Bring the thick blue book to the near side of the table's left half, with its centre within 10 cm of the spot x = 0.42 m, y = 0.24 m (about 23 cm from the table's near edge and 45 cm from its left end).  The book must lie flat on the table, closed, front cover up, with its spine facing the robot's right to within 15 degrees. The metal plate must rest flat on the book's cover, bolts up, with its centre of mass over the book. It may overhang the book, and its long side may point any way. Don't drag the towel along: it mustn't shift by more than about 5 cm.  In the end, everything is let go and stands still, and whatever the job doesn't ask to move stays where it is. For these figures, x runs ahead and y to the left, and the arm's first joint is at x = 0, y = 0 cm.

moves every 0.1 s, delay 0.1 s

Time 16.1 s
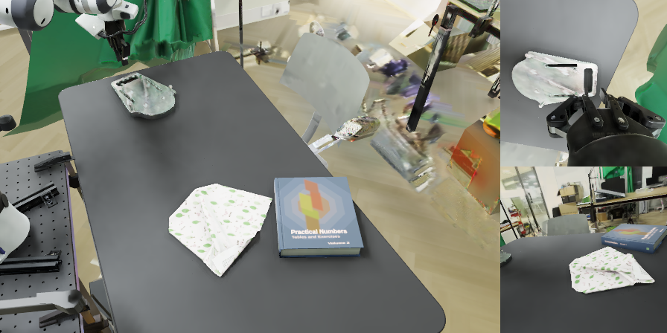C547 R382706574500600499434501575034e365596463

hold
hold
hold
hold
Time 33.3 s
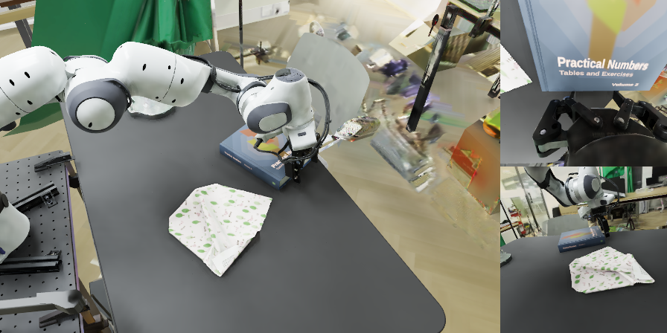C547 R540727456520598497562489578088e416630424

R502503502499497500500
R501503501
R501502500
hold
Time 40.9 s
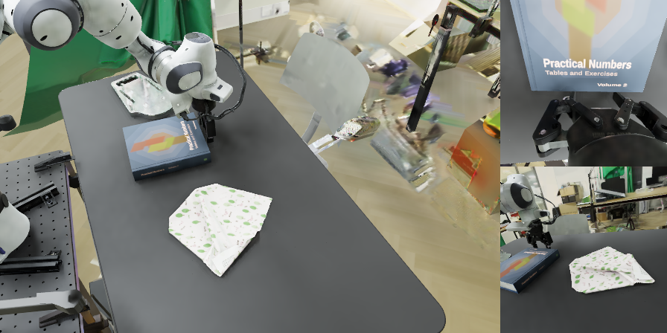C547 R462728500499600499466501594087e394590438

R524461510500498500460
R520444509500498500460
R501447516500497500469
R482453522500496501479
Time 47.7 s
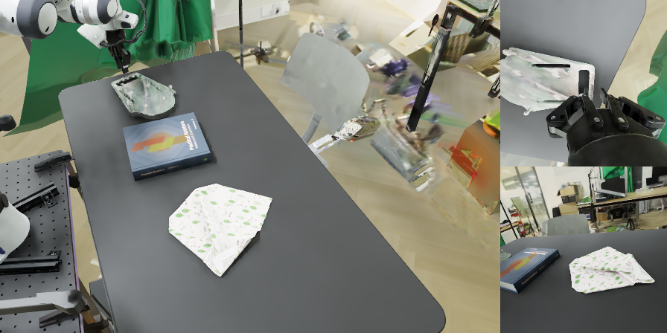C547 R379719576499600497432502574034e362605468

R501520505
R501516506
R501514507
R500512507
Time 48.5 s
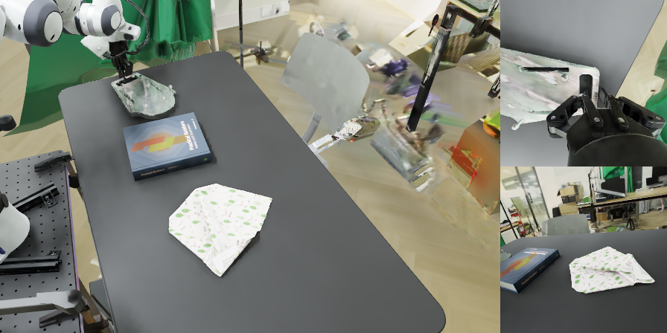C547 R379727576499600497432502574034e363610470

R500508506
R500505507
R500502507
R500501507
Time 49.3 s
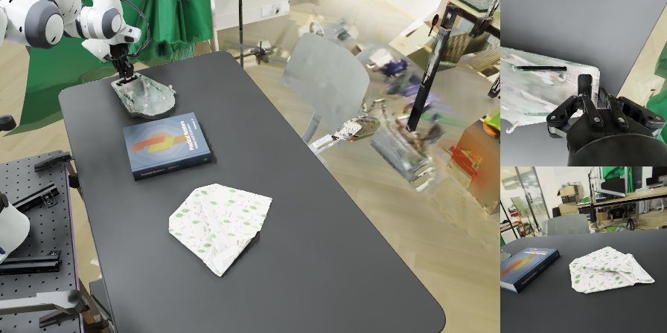C547 R379729577500600498432501574034e363612470

hold
hold
hold
hold
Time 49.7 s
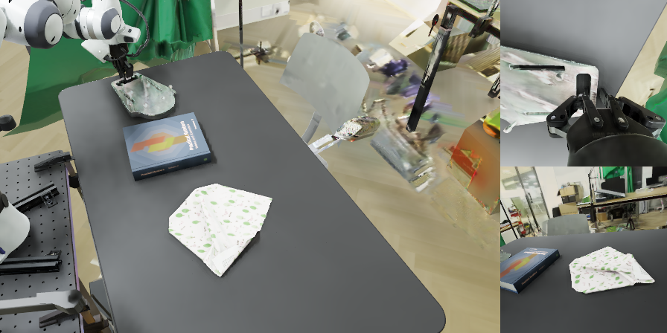C547 R379730578500600499432501573034e362612471

R500500499500500501466
R500500499500500501466
R500500499500500501470
R499500499500500501479
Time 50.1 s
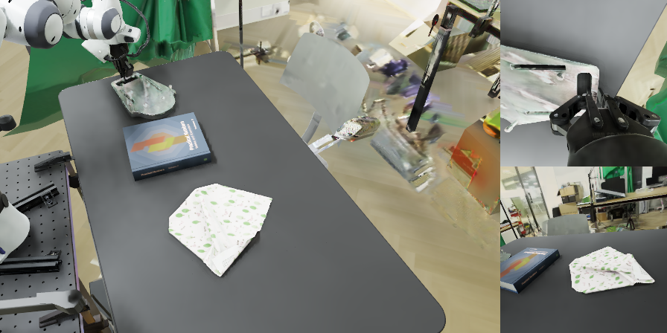C547 R380729578500600499432501573018e362612471

R498500499500500501484
R498500499500500501484
R498500499500500501484
R498500499
R498500499
R498500499
R498500499
R498500499
R498500499
R497484499505499506490
R497467498510499510490
R498449496515498515490
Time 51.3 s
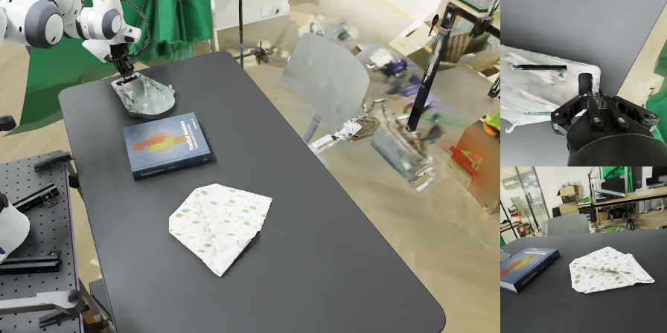C547 R380729578497600502433497574016e365609469

R499432493519497517490
R502421488520496518490
R504417484521496517490
R507419478521495516490
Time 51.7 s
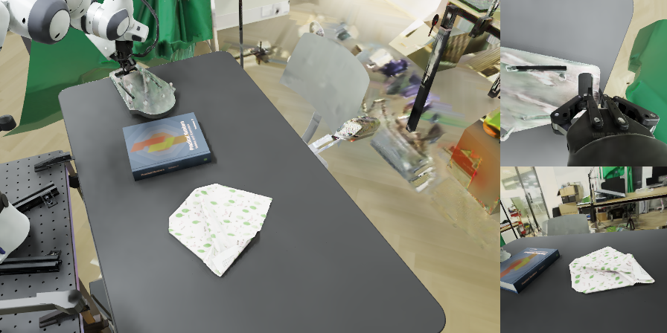C547 R381716578480596517436474573017e374600461

R509422475521495515490
R512426471521495515490
R515429468521496515490
R519434465521496515490
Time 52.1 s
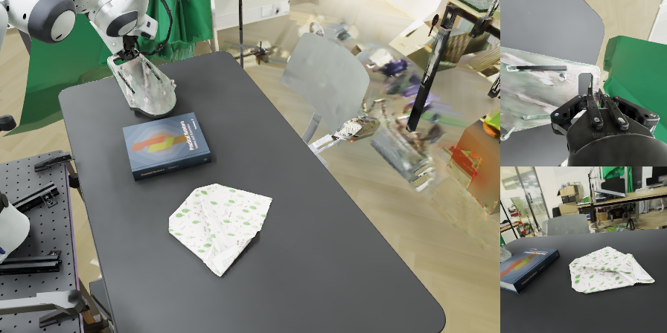C547 R384698572460585535443447563016e385589445

R522438464520496515490
R525443461520495515490
R527446459519494515490
R531450458519494516490
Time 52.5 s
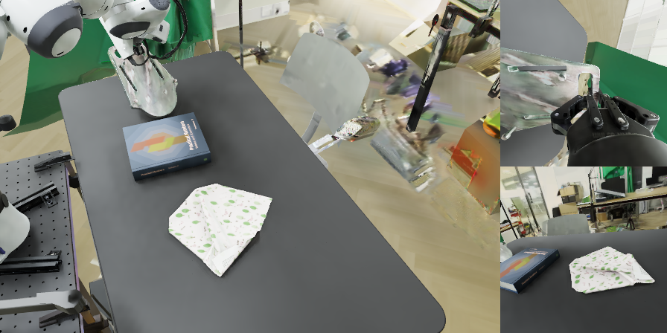C547 R391682562446568550453426549016e396585428

R535453459519494517490
R534447463518494517490
R533440467517494516490
R522427479513494511490
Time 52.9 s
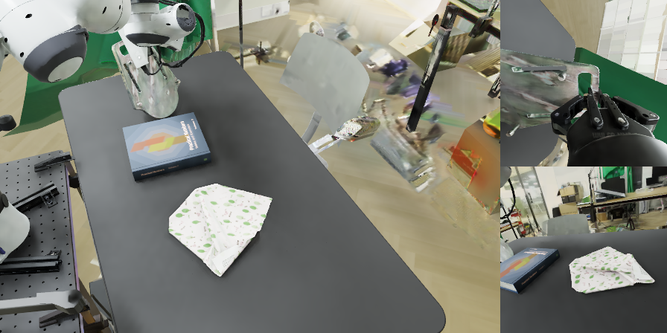C547 R400670549433549556465413534016e403585412

R512412492509494507490
R502421504507495504490
R497433511505496502490
R498449511502498501490
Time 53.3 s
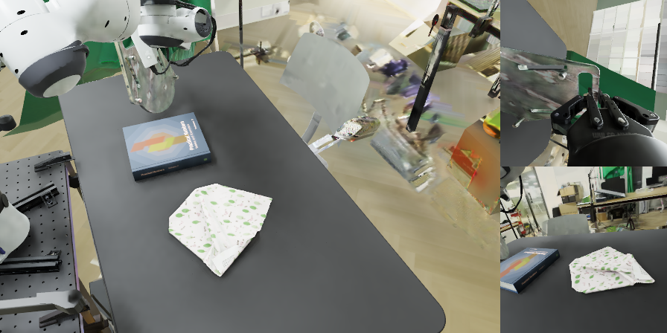C547 R404658543428539557470408525016e405586405

R499460507
R502465505
R504465504
R504468504
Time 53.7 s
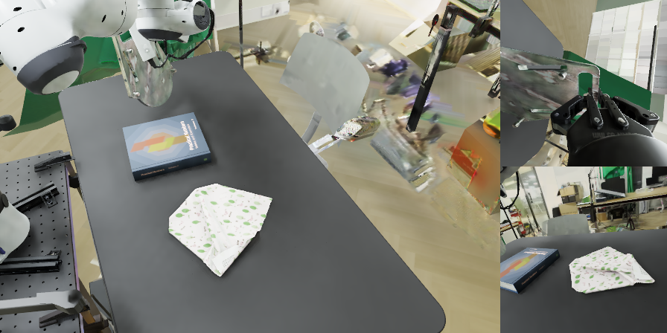C547 R403654545427538557470408524016e404584405

R502476503
R500487502
R499497501
R499504500
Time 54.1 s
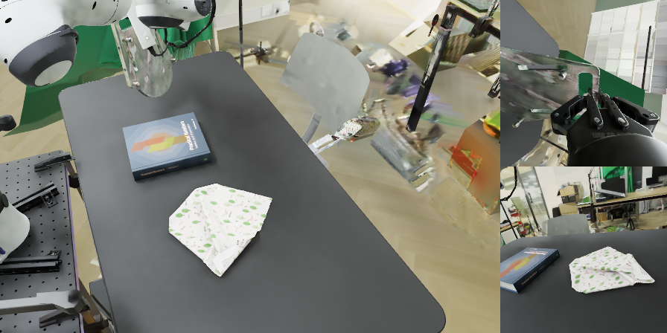C547 R404646546427538556470408524016e401582406

R501507499
R502507499
R502506499
R501504500
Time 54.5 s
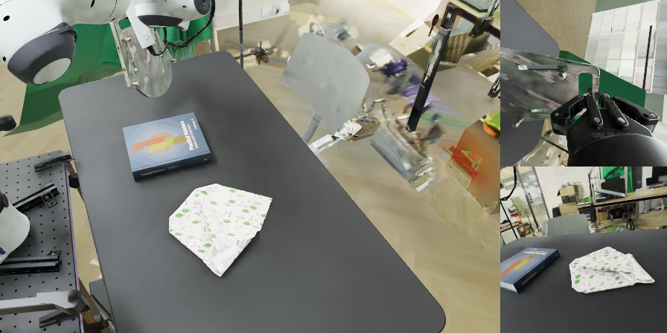C547 R404646545427539556470408525016e401581406

hold
hold
hold
hold
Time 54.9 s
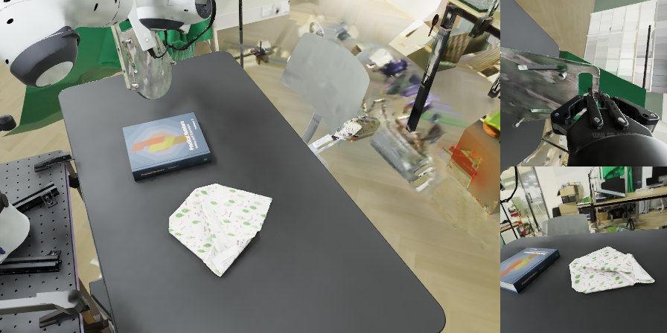C547 R404647545426538556472407525016e402582406

hold
hold
R507498488
R514499474
R521499461501499499490
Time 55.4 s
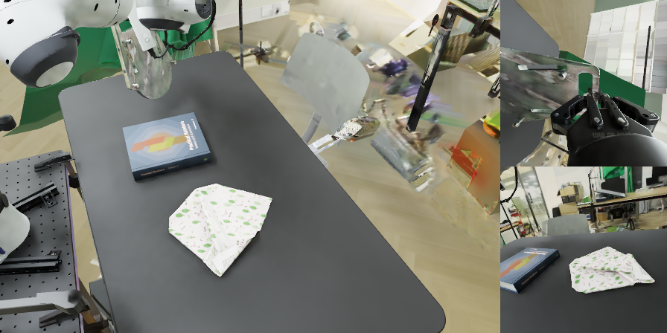C547 R405647545427538556471407524016e402582405

R518499462
R517500458
R515501456
R514501453498497498490
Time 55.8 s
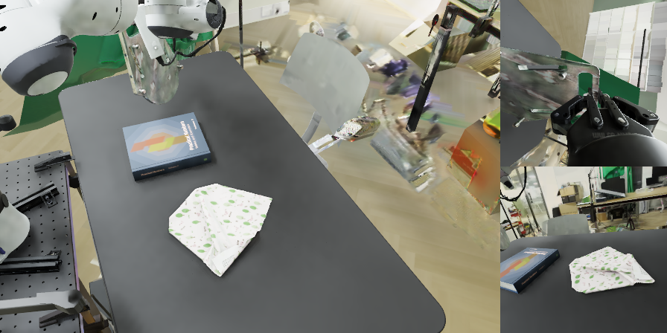C547 R412647536426535558472406522016e402582400

R509501461497497498490
R510502459497497498490
R512503457497497498490
R514504452497497498490
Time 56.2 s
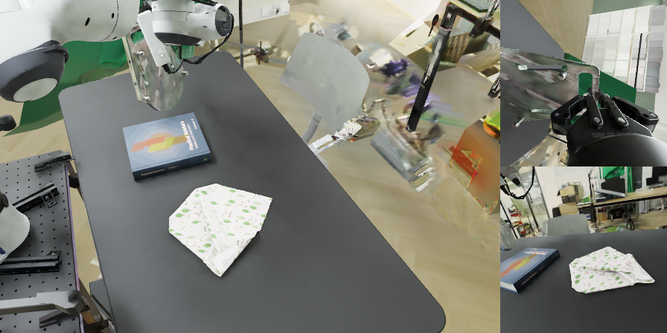C547 R417646525426535557472406521016e401581394

R511505459497498498490
R513506457497498497490
R514506455497498497490
R515505451497497498490
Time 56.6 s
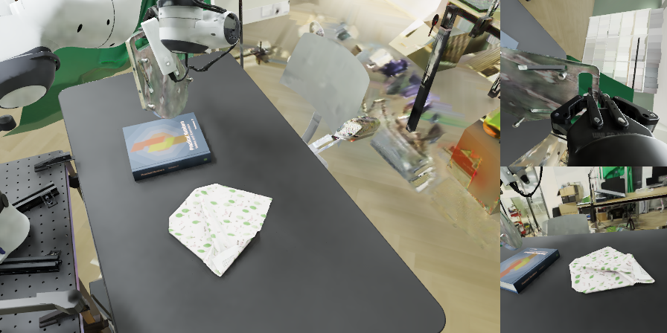C547 R422646516425535557472406521016e400580390

R512505459497497498490
R514504457497498498490
R515503456497497498490
R518502452497497498490
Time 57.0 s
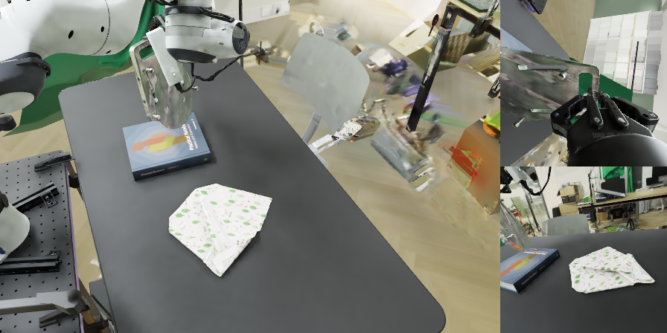C547 R427647505425535556471406521016e399579386

R515501460497497498490
R517503459497498499490
R517505457498497499490
R518507453498497499490
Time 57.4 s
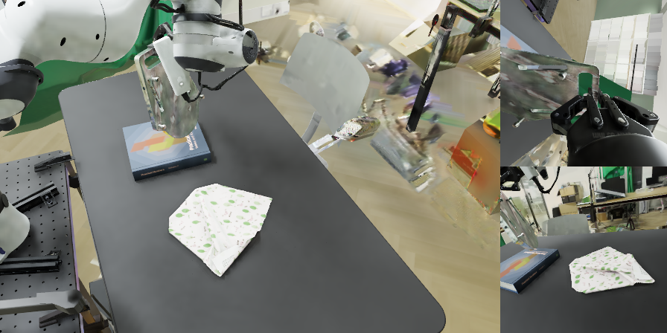C547 R433647494425536555470407521016e398579382

R513506462498497499490
R507514472497498498490
R499522481496498497490
R488525494495497495490
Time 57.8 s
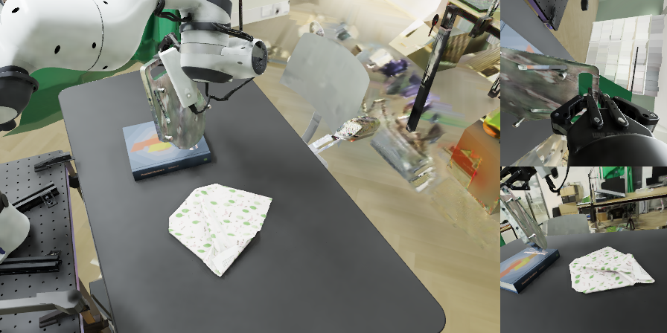C547 R437649486425538555469407522016e398580381

R479526502493498493490
R471527511491498490490
R465526514489498487490
R461527515487499485490
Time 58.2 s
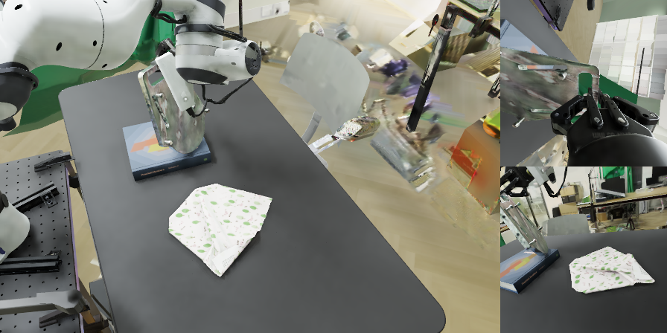C547 R433655488426542553465409524016e397578382

R459530514486499483490
R464529509487500485490
R466532507487501484490
R467535507487501484490
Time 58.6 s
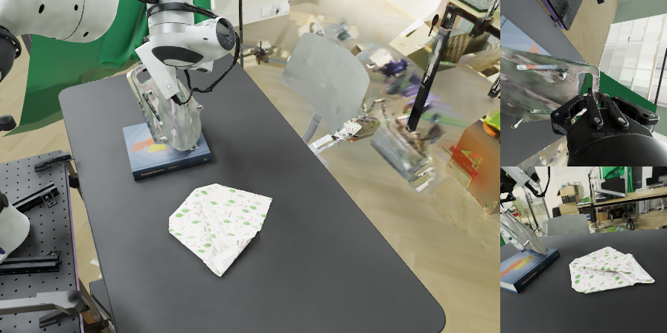C547 R421661497433558546452418532016e389570389

R468538507486501484490
R468542507485501483490
R469544507485502482490
R473543505486502483490
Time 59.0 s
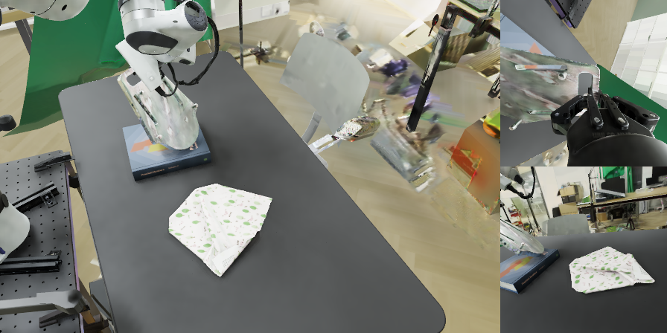C547 R413668502441570541442428538016e382564396

R475546503485502483490
R478548502485502482490
R482545499486502484490
R485548497485502483490
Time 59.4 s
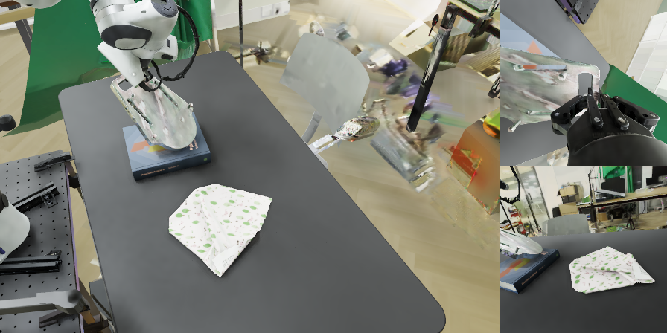C547 R403680509454583532431444546016e375561404

R488550496484502482490
R492548494485502483490
R494551493486502482490
R496553493486502482490
